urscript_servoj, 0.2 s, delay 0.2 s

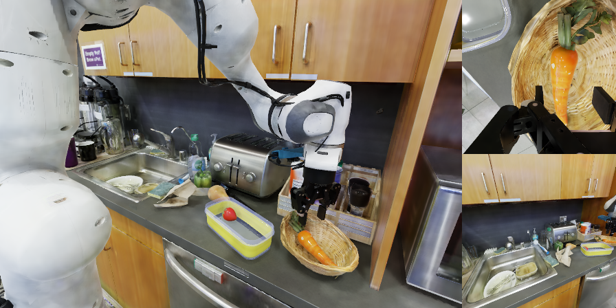R joints -1 8 -31 -127 5 134 90, 466 -276 125, -1 0 -100, 81 -58 -1, 56. Camera -80 -370 483, 79 51 -33, 54 -84 1
servoj([-0.0092, 0.1466, -0.5325, -2.2167, 0.0959, 2.3457, 1.5711])
rq_move(90)

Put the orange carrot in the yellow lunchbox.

servoj([-0.0189, 0.2905, -0.5011, -2.2355, 0.2226, 2.4948, 1.5742])
rq_move(89)
